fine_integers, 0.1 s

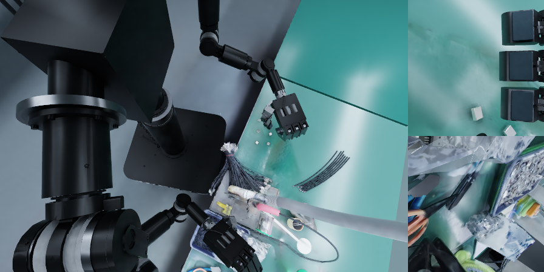R 408 -516 78, 1 -64 -77, -28 73 -62, 109, tips -113 -44 143, -155 -166 132, -130 -188 132, -104 -207 124. L 523 55 68, 0 13 -99, 92 -38 -5, 23, tips -112 70 128, -96 96 124, -73 116 124, -50 133 116. Base. Camera 254 -320 920, -6 31 -95, 98 19 0
40755,-51564,7776,4080,-28423,10385,10915,-11265,-4361,14290,-15486,-16610,13194,-13029,-18835,13164,-10402,-20715,12397,52332,5501,6842,-25271,-16821,-1070,2266,-11245,6974,12753,-9553,9590,12381,-7293,11564,12444,-4960,13290,11641,0,0,0

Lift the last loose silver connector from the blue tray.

40727,-51720,6965,4217,-28344,10532,10892,-11264,-4392,14277,-15476,-16599,13194,-13035,-18842,13155,-10390,-20699,12400,52347,5489,6861,-25280,-16836,-1069,2189,-11265,6975,12750,-9520,9548,12364,-7274,11539,12436,-4938,13256,11629,0,2,1
